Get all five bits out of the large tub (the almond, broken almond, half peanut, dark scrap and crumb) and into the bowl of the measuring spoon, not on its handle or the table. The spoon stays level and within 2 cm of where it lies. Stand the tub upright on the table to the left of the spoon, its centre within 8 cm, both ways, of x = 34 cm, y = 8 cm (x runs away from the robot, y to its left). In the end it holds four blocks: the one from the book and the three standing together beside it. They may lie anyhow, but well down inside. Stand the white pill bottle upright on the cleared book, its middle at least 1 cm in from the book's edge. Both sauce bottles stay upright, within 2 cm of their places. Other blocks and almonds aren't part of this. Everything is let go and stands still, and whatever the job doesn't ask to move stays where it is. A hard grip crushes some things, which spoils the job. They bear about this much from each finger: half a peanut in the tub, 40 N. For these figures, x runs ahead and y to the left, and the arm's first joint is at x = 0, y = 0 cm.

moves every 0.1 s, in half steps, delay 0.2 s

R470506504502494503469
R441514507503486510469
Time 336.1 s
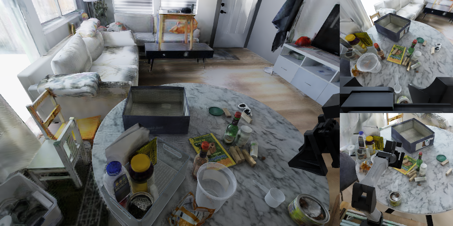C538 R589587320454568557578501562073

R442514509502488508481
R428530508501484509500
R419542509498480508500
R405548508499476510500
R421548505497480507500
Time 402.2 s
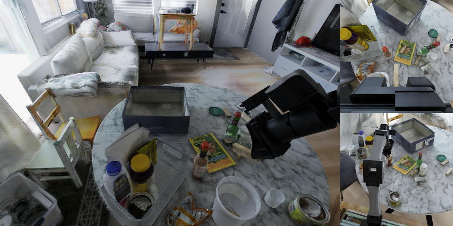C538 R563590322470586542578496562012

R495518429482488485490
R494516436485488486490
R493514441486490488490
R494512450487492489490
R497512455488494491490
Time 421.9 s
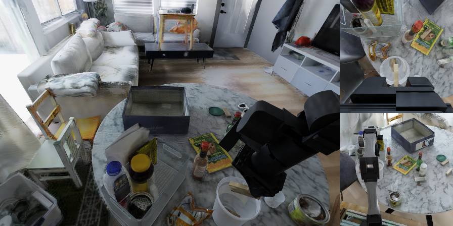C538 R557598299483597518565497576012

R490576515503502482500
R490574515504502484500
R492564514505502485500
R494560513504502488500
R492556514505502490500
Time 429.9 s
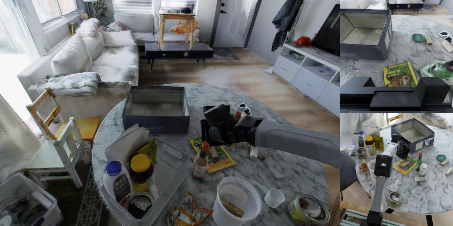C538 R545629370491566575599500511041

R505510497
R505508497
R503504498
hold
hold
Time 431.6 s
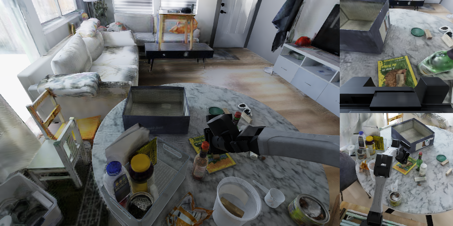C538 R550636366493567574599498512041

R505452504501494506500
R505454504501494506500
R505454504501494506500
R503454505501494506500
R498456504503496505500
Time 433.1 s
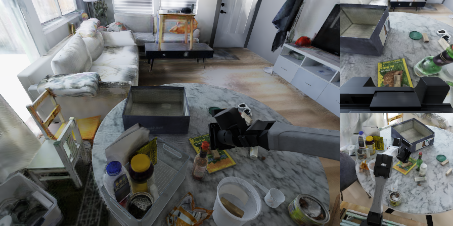C538 R553630367489567574599500515041

R500510500
R500510500
R507522503496500498500
R510532505493500497500
R509534504493500497500
R507542503493500497500
R508546505493500497500
R507546508495500499500
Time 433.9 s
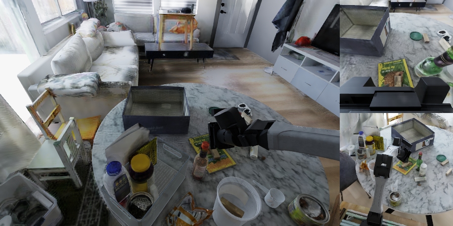C538 R552630367489567574599500515041

R505544509
R504540511
R503538512
R503538512
R502534511
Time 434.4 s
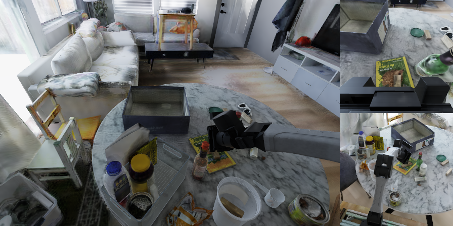C538 R553635367490569572599499515041

R503530510
R504526507
R504526507
R506528506
R506528506
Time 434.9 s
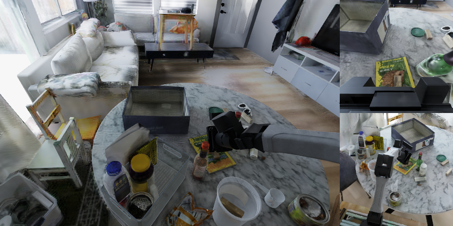C538 R552636367489568572599500515041

R507526503
R507522500
R505516497
R502508496
R501504497
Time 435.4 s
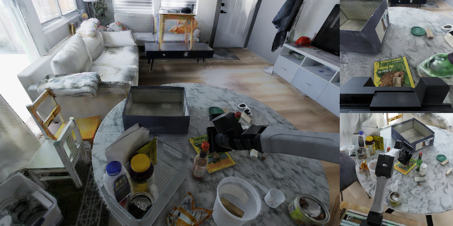C538 R553638369489568572599500515041

hold
hold
R501500497499500498474
R501500497499500498474
R501500497499500498485
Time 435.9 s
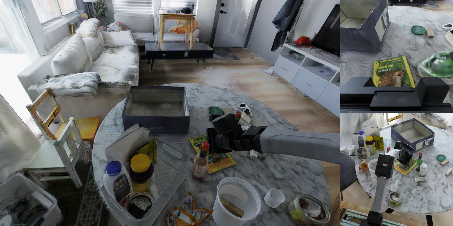C538 R553639368489569572599500515035

R501500497499500498494
R501500497499500498494
R501500497499500498494
R504468495501500502490
R507438491505500504490
R505392490502496503504
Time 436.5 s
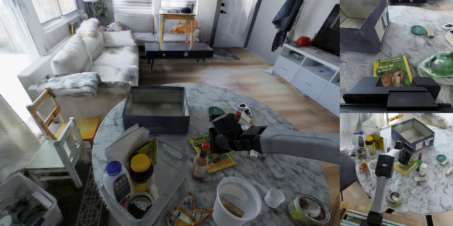C538 R553639368489569572599500515022

R506348487501492502500
R500350493502492503500
R491318482501482506500
R495350480501484506500
R499346459494476501500
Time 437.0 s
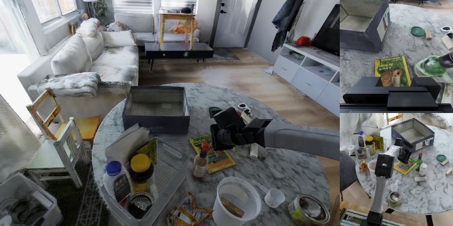C538 R554631367490572569598497518022

R499356424488468496500
R496356388484460493500
R499380405491468496500
R493396399492470498500
R492410405493472500500
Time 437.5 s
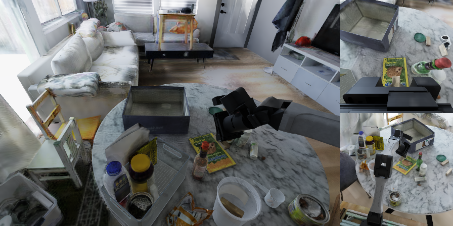C538 R554614359483577561595495532022

R496418400490472499500
R498424419494478501500
R498426415495476503500
R499432409494476501500
R500438395493472500500
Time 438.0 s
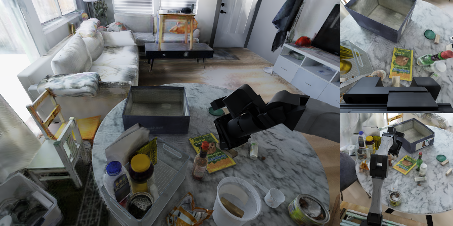C538 R551608344478583551588494547022

R501444413493478500500
R501448408493478500500
R504450409493478500500
R507448403490476499500
R506446413494478501500
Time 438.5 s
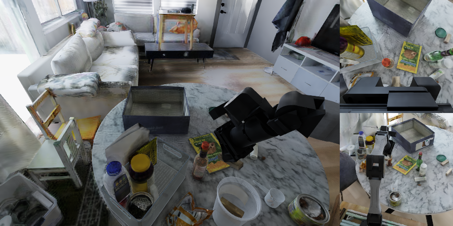C538 R549605329475587542580495559022

R505450422495480503500
R509456434495482503500
R511460440495484503500
R509460445497486502500
R508458451498488504500
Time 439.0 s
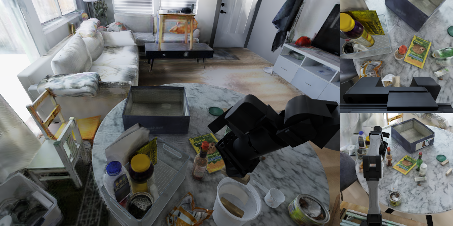C538 R549604316473590534572496569022

R508456458499490505500
R508456463499492505500
R509456464500492507500
R509456464500492507500
R508456463500492507500
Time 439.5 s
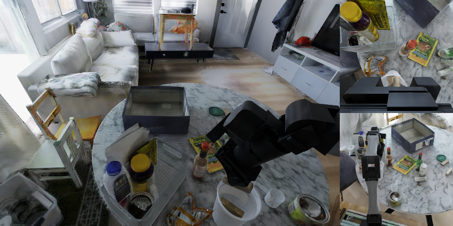C538 R548604311474592529568497573022

R508454470502492508500
R509454476502494508500
R509456480502496508500
R509456483502498508500
R510456485502498508500
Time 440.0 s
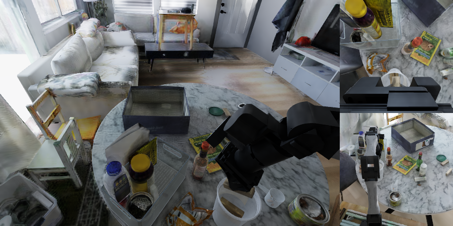C538 R548604308474593527566497575022

R510456485502498508500
R506458487502498508500
R503468489502498508500
R501486495
hold
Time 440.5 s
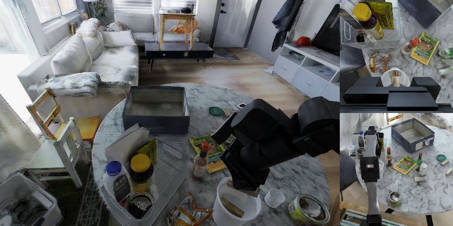C538 R549599306471592527566498575022

R498510501
R498510504
R498508504
R498508504
R498508504
R498506504
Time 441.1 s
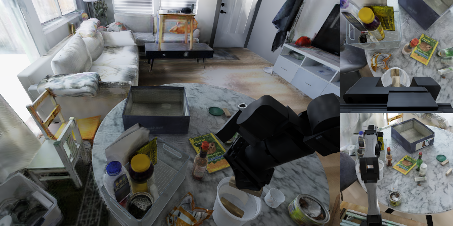C538 R550598305469591527565499576022

R496506505
R496504505
R495504503
R495504503
R495520503
R494534501503500501500
R494556501504500502500
R492558502507500508500
R487546505508500514500
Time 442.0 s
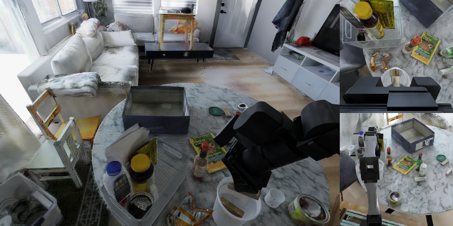C538 R550603305471592526565499576022

R479520508511500519500
R472496512514500524500
R472476512514500524500
R477476509512500521500
R481478507511500514500
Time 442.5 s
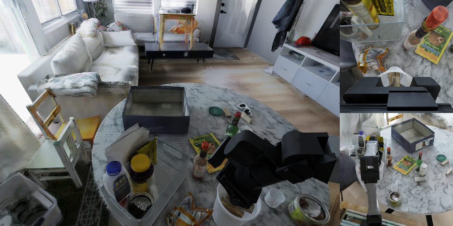C538 R552619304473593525565498576022

R486484504509500511500
R490486503508500509500
R492490502507500508500
R494492501507500508500
R492492502507500508500
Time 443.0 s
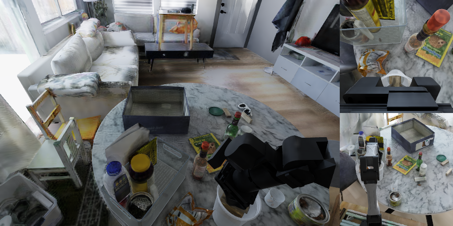C538 R550621305469591527565499576022

R494488501507500508500
R492482502507500508500
R492478502507500508500
R492474502506500506500
R494476501506500506500
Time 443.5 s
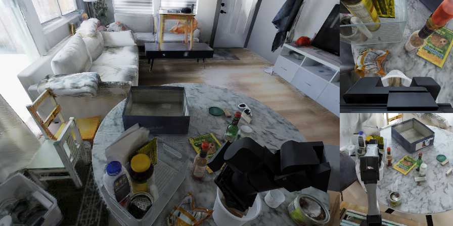C538 R550623305469591528565499576022

R496476500506500506500
R496476500506500506500
R498478504505500504500
R500486504
R503496505
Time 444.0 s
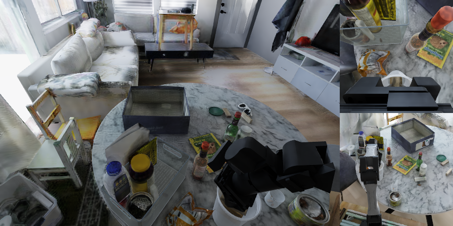C538 R549622304466590528565500576022

R503500505
R503500505
R502502503
hold
hold
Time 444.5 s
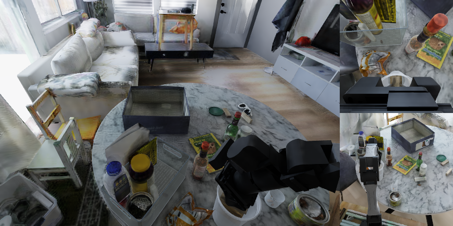C538 R549620305466589529565500576022

hold
hold
R500500500498502501514
R500502500498502501512
R500502500500500500509
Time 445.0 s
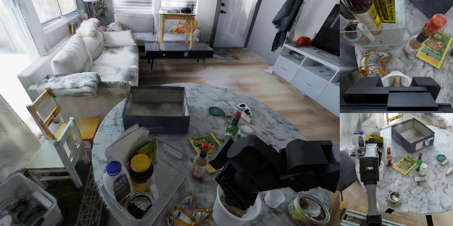C538 R549620305466589530565499576023

hold
hold
hold
hold
R500470500
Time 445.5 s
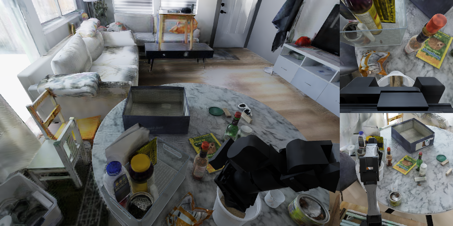C538 R549620305466589530565499576033

R500440500
R505396509502498503500
R512364516503494505500
R540374539504490507500
R567390565502486508500
R582432574500486504540
R574464572499482503540
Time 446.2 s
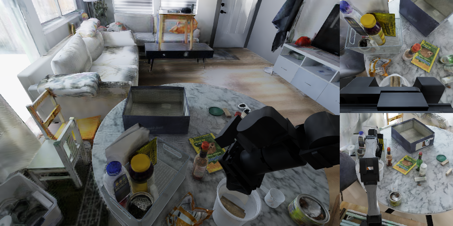C538 R548601310460585534563499577033

R556484558498478504528
R533492527495476503507
R529496529497478507500
R530500538498478508500
R539502554500480512500
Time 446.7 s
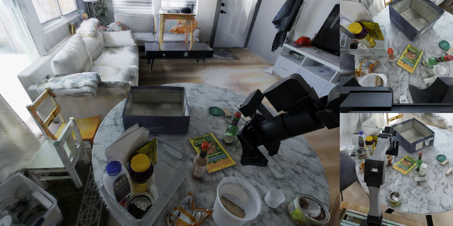C538 R561595327457583535561498579075

R529504545500484512500
R528510546500482512500
R523512547503478512500
R525516557504478514500
R522520548500482512500
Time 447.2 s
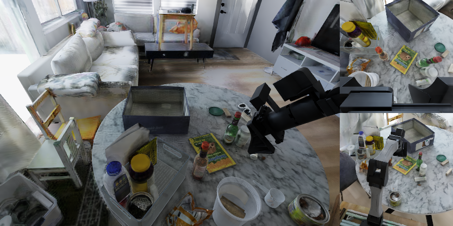C538 R569595337453582534558499582074

R521526550499482510500
R518536554499480510500
R523544566497478511500
R520542556496482509500
R519538559499482510500
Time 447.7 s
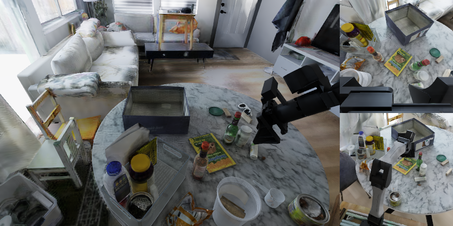C538 R577596349445577534551499586074

R514528562504480514500
R516524574505478516500
R513522564504484514500
R517528564503484512500
R519532559501482513500
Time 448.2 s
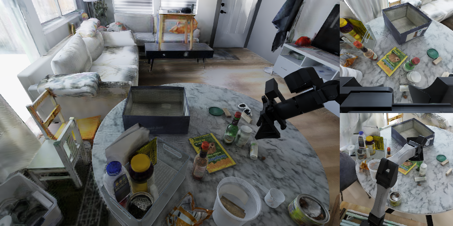C538 R584601359441575531546500589074

R518534566502480515500
R521534555500484512500
R517542541497484511500
R506542526497484511500
R501542521495484510500
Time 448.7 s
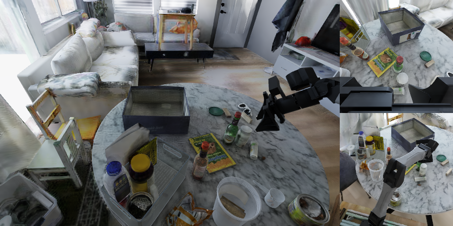C538 R591604373436570532542498591074

R502540520496486509500
R502536520496490509500
R504532514495492508500
R502530515496492509500
R501532518496492509500
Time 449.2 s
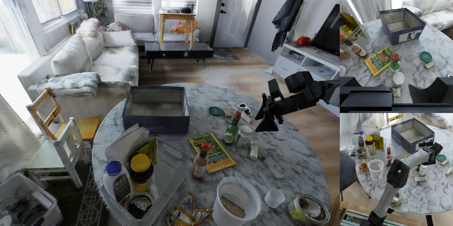C538 R594609377432568529537498593074

R501532518496492509500
R502530520498492508500
R499526514497494507500
R496520512497494507500
R493518509497496507500
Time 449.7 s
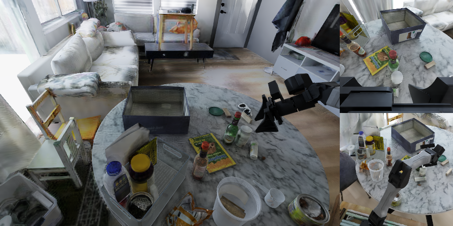C538 R595611379431567527535498594074

R494518506497496507500
R496522505494496506500
R496522505494496506500
R496520505496496505500
R499514503
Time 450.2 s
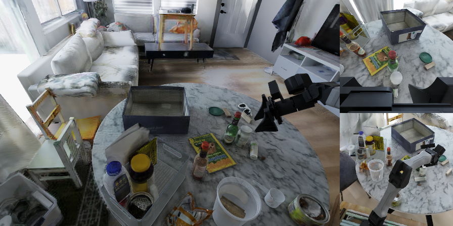C538 R595611380430566527534498594074

hold
R500496500
R500496500
hold
hold
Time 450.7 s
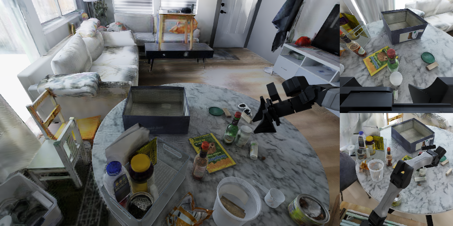C538 R595614380428565525533500595074

R495510503499502498500
R489524504498502497500
R481542507498502492500
R477554509497502490500
R477556512497502488500
R479540508498504489500
R482530509501504490500
R487522510504506491500
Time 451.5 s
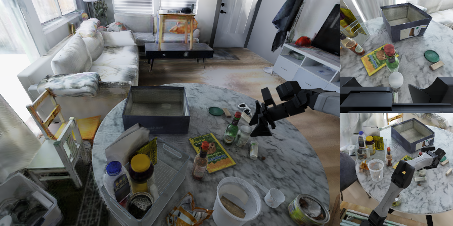C538 R593620381429567522532502595074

R488526512502506492500
R489532509499506491500
R489538504498506492500
R488536503499506491500
R487530505499506491500
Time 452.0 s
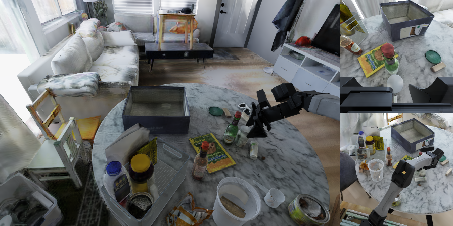C538 R591624382430568523531501595074

R488528503499506491500
R492528498498506492500
R495524499498506492500
R496520498498506492500
R498520497496506493500
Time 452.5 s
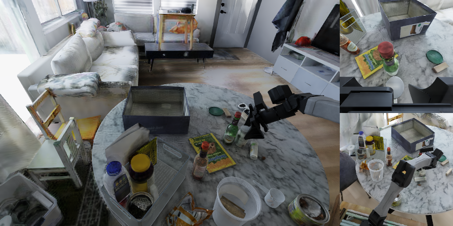C538 R590626383431568523531500595074

R497520495496506493500
R497520495497504495500
R497518495497502495500
R501516495
R504512495
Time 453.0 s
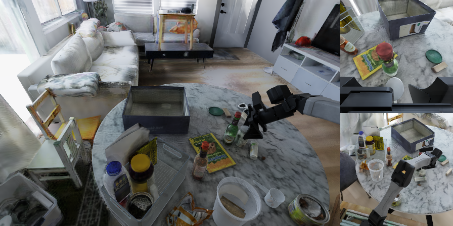C538 R589627383433570525533499594074

R505506497
R502502496
hold
hold
R502498499498500501461
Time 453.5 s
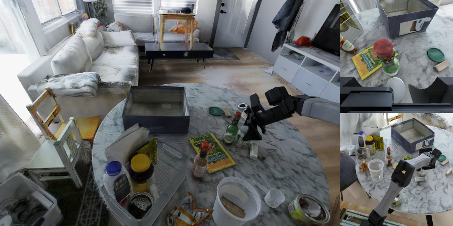C538 R589629383434571524534499594074

R502498499498500501461
R502498499498500501475
R499498498498500501489
R499498498498500501489
R499498498498500501489
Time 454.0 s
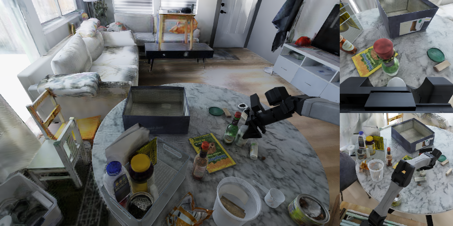C538 R589629383434571524534499594047

R501476495503500501490
R501454490507500503490
R503422482512500504490
R506390475515500505490
R509366460516510507490
R511348452517522506490
R505356439516532504490
R489370443519536505490
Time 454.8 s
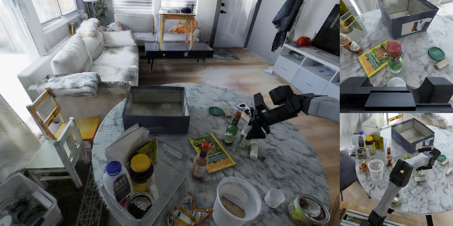C538 R591624377434572524536501593047

R480402463519530505490
R465432465515532505490
R459452466515536505490
R466460471515532505490
R456458473516534507490
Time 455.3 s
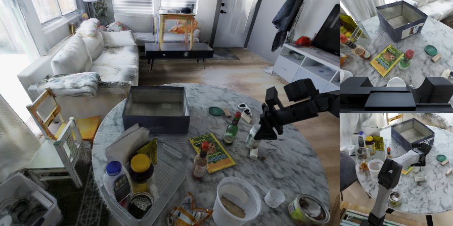C538 R588611363440572534551501586047

R448454482521536508490
R456452493521534508490
R446462492520534509490
R443468494520538509490
R456468501520536509490
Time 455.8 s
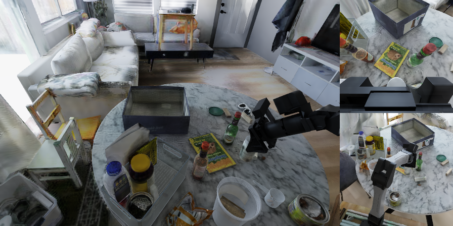C538 R580616353448576540562501578047

R448480506518536510490
R445488517516538511490
R452492524516536511490
R458510535512534509490
R467512543510530508490
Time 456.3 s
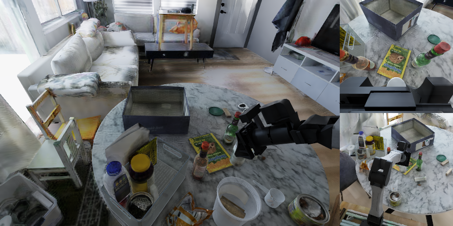C538 R570618349456574550575499566047

R470502551511528507490
R469484553513524511490
R468480547515518510490
R474478534512512509490
R478482529511510507490
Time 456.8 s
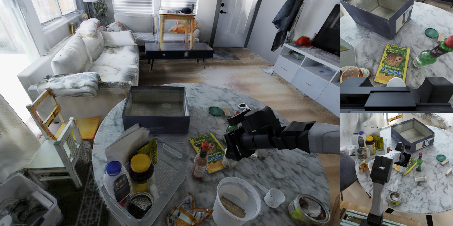C538 R565626352466575556585499553047

R480486528510508505490
R479490531510506505490
R479494531510506505490
R481498530508504505490
R483498526508504505490
